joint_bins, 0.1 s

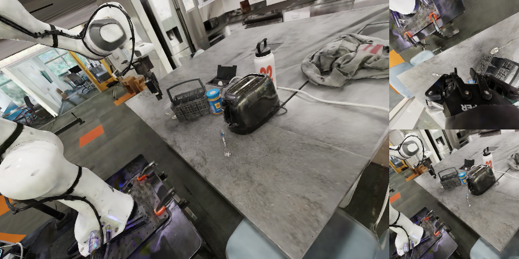R joints 2 -14 18 -138 2 122 44, 422 142 278, -4 -6 -100, 46 88 -7, 44. Camera 237 -543 532, 29 76 -59, 74 -57 -37

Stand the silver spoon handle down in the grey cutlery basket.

130 135 136 128 129 140 151 128
